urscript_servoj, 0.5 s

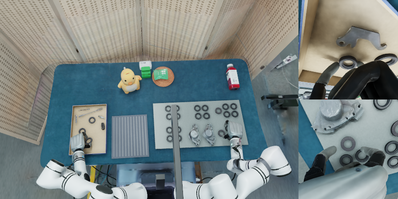R joints 25 -67 -3 -107 -38 72 -27, 322 -423 71, 4 10 -99, 94 -33 0, 54, tips 24 92 124, 19 136 143, -2 80 88, -16 86 79, -35 85 78. L joints -27 -79 16 -94 40 79 7, 307 414 18, 27 -43 -86, 84 54 -1, 36, tips -9 89 122, 5 120 152, 10 74 84, 22 85 73, 39 88 65. Camera 58 49 1342, 36 -2 -93, -4 -100 0
servoj([0.4421, -1.1747, -0.0586, -1.8719, -0.6581, 1.2614, -0.4696]) # right
rq_move(123) # right
set_thumb([0.024, 0.092, 0.124]) # right
set_index([0.019, 0.136, 0.143]) # right
set_middle([-0.002, 0.080, 0.088]) # right
set_ring([-0.016, 0.086, 0.079]) # right
set_little([-0.035, 0.085, 0.078]) # right
servoj([-0.4683, -1.3853, 0.2743, -1.6377, 0.6939, 1.3819, 0.1182]) # left
rq_move(165) # left
set_thumb([-0.009, 0.089, 0.122]) # left
set_index([0.005, 0.120, 0.152]) # left
set_middle([0.010, 0.074, 0.084]) # left
set_ring([0.022, 0.085, 0.073]) # left
set_little([0.039, 0.088, 0.065]) # left

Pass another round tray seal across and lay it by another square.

servoj([0.4427, -1.1734, -0.0576, -1.8719, -0.6571, 1.2614, -0.4704]) # right
rq_move(110) # right
set_thumb([0.024, 0.092, 0.123]) # right
servoj([-0.5090, -1.2160, 0.2830, -1.8529, 0.7007, 1.4147, 0.1480]) # left
rq_move(174) # left
